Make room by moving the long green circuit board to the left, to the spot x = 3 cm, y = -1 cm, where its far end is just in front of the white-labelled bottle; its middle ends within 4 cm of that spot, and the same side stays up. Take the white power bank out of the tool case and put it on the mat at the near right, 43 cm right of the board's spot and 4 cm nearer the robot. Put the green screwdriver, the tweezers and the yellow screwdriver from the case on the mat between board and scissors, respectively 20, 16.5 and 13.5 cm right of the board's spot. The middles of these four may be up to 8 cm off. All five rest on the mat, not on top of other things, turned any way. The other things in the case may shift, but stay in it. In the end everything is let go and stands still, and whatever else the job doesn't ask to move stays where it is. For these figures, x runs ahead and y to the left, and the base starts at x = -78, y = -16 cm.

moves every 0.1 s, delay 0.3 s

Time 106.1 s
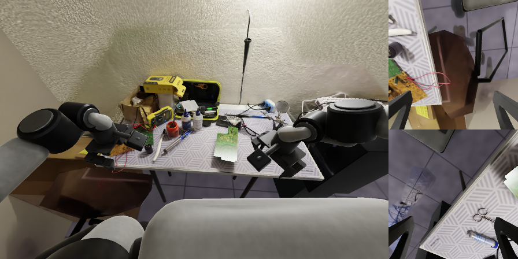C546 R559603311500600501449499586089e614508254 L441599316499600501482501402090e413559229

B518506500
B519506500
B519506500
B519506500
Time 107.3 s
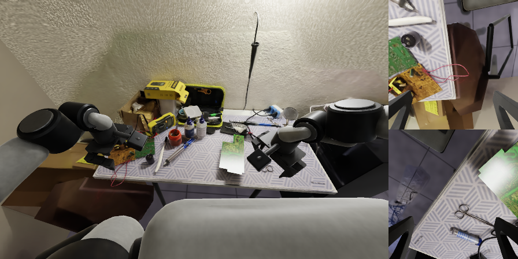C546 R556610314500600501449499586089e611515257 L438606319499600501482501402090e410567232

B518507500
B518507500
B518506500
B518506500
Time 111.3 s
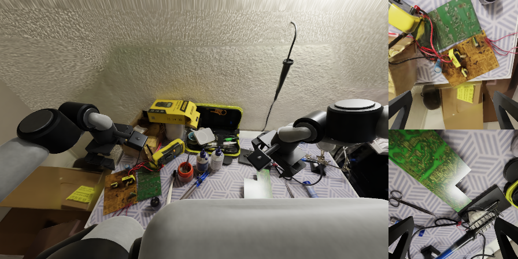C546 R561604314500600501450499586089e615509257 L442600319499600501482501402090e414560232

R502504501501493499500
R505510502502486499500
R508514502502482499500
R508514503501482499500
R507515501501483498500
R506515501501482498500
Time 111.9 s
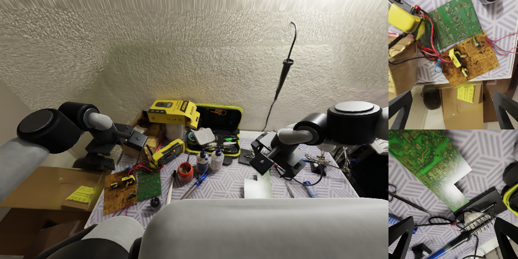C546 R562606315501600503439498579089e615509257 L442600319499600501482501402090e414560232

R505515500501482499500e497499509
R506515502501482499500e497500510
R506512505502481499500
R505510508503482499500
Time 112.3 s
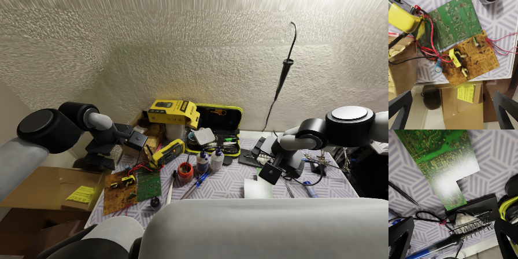C546 R565612315502600505421499561089e615510259 L442600319499600501482501402090e414560232

R506514503502482499500
R505515501501482499500
R502510499500489499500
R500509499500496500500
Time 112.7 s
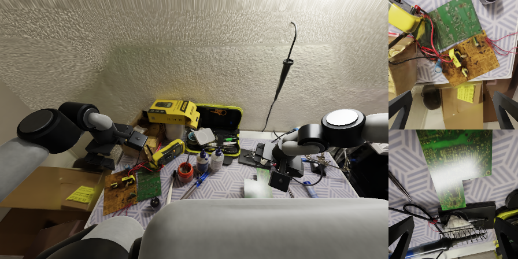C546 R568617317503600509408499539089e614511262 L442600319499600501482501402090e414560232

R499509500500498500500
R501510499
R501509498499498500500
R500509499
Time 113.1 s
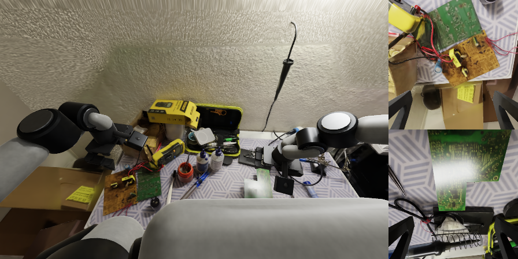C546 R569621318502599510404499527089e614512265 L442600319499600501482501402090e414560232

R500509500500498500500
R499509499
R500506499
R500503499
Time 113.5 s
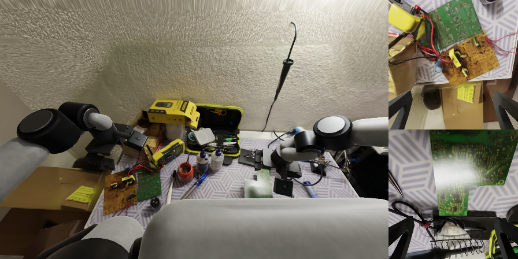C546 R569624318502599510403500525089e614514267 L442600319499600501482501402090e414560232

hold
hold
hold
R500512501
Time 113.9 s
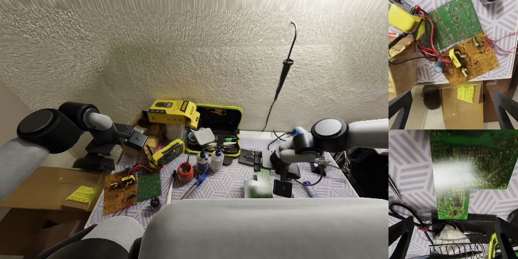C546 R569626318502600510403500524089e614515268 L442600319499600501482501402090e414560232

R502524502
R502529501
R501526501
R499521501
R499519501
R499510500500501500460
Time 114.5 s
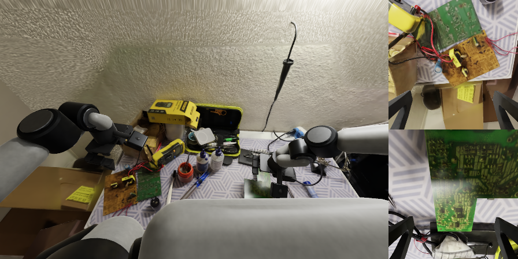C546 R570634319502599510403500524089e613520272 L442600319499600501482501402090e414560232

R499503500500501500460
R500499501500500500460
R500499500500500500460
R500499500500500500460
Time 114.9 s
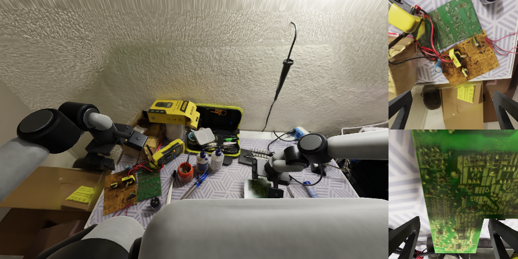C546 R570641319502600509403500524076e613524276 L442600319499600501482501402090e414560232

R499499500500500500460
R499499500500500500460
R499492500
R499484500
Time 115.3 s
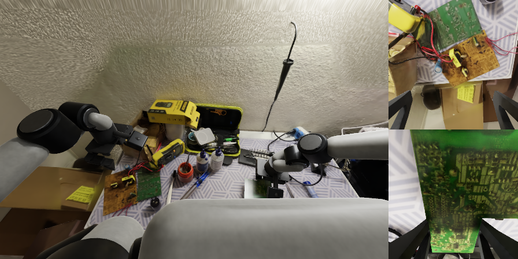C546 R570640319502600509403500525049e613524275 L442600319499600501482501402090e414560232

R500478501
R502476502
R502485502
R500492502
R500497500
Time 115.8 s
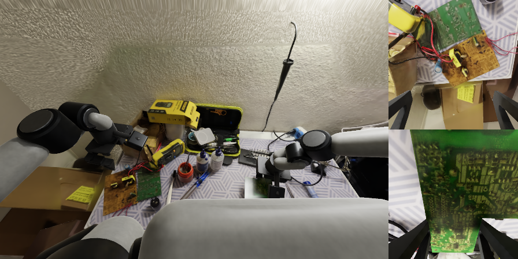C546 R570637319502600509403500524049e613522274 L442600319499600501482501402090e414560232

R500497501
R500496501
R500497501
R500497501
R500497501
R499498500
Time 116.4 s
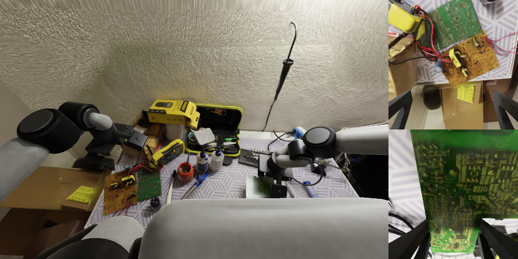C546 R570634319502600510403500525049e613520272 L442600319499600501482501402090e414560232

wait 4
R485499498500498500490
R470499496500497500490
R465499495499496501490
R463501493499495501490
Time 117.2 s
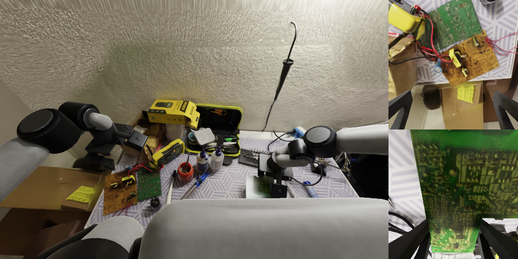C546 R570633319502600510403500525049e613519272 L442600319499600501482501402090e414560232

R465501494500496500490
R465501493499496501490
R464502491499495501490
R468503493499496500490
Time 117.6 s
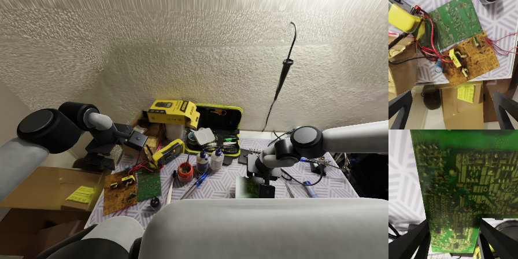C546 R558632319503599510402501520049e611522277 L442600319499600501482501402090e414560232

R469502494500496501490
R477501495500497501490
R485506497
R489510498
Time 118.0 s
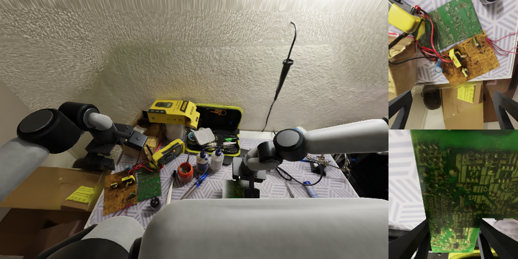C546 R545633316502599510401501515049e608525283 L442600319499600501482501402090e414560232

R491512498
R495510500500499500490
R497507500
R497506499
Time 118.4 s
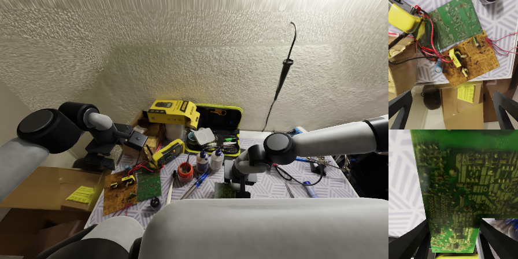C546 R539635315501600509401499513049e606529286 L442600319499600501482501402090e414560232

R498508500
R499509500
R500510500
R499507499
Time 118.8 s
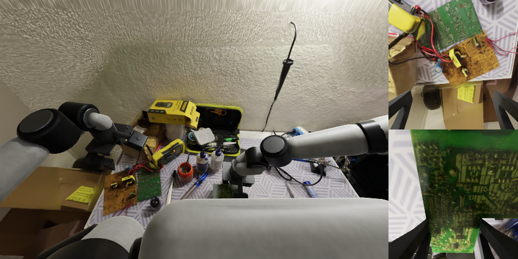C546 R538637314501600509401500512049e605531288 L442600319499600501482501402090e414560232

R499504499500499500540
R498501499500499500540
R499501499500500500538
R500502499500500500517
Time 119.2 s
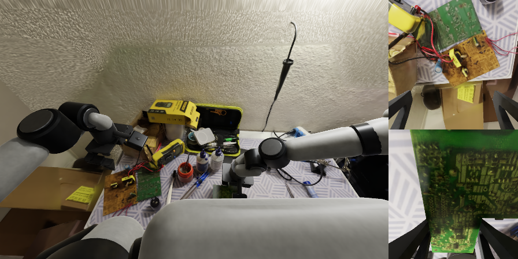C546 R538640315501600509401500513049e605533289 L442600319499600501482501402090e414560232

hold
hold
hold
hold
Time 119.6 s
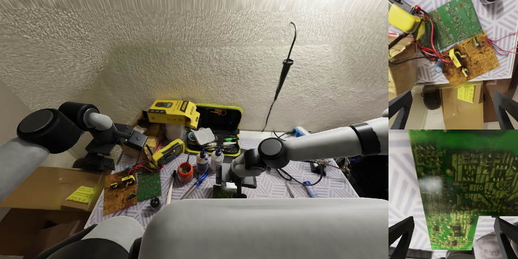C546 R538640315501600509401500512089e605533289 L442600319499600501482501402090e414560232

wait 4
R500478501499502502500
R501457502499504504500
R504440507498509508500
R508437512497513510500
R509442516496515511500
R506447521496514512500
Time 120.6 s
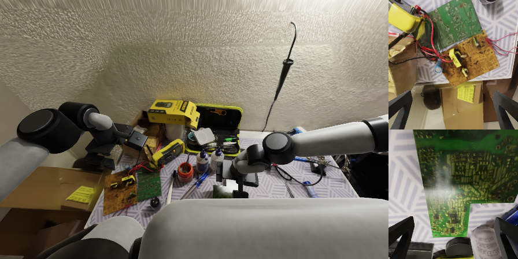C546 R537631314497600507401496516089e607528285 L442600319499600501482501402090e414560232

R503462528496513511500
R501475531496512510500
R502486528496510508500
R497492526496508508500
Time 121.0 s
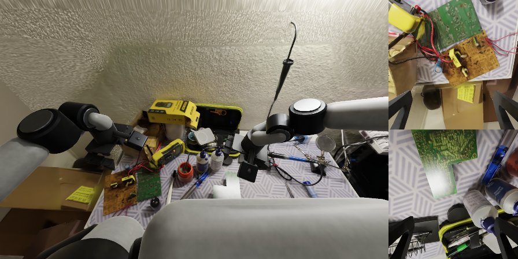C546 R539611320483599503407483533089e612517275 L442600319499600501482501402090e414560232

R495497530496508509500
R494498535497508509500
R495499521497505506500
R494499519497504506500
